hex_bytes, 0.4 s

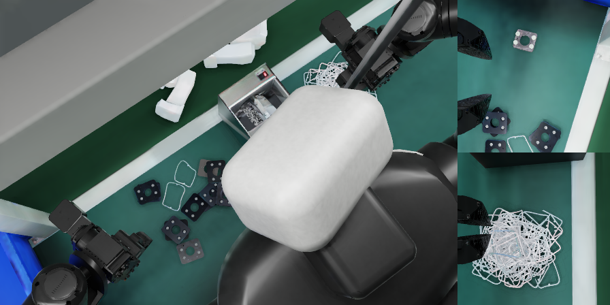R 270 1069 376, 0 100 0, 82 0 58, 11. L -200 1041 17, 1 100 0, 63 0 78, 51. Camera 1128, 0 97 23, 100 0 0

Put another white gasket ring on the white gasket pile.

7FB7F75FC8008017FFE1880080080080080080071E
